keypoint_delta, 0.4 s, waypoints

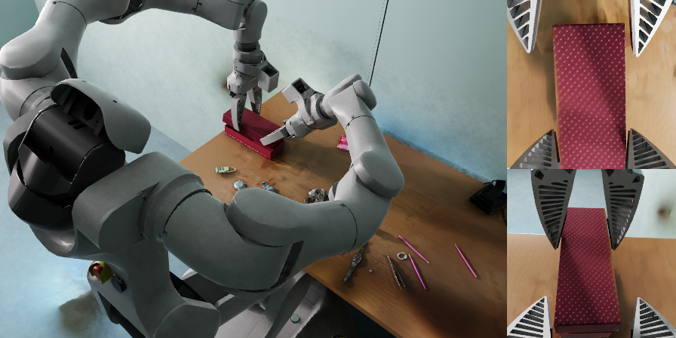R 67 905 1023, -47 74 48, 68 -5 73, 87. L -15 911 1086, -1 100 0, -65 -1 -76, 73. Camera 983, 0 72 70, 100 0 0

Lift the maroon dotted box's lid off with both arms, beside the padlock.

R540447445498500505511500505 L489498491492501518510500487
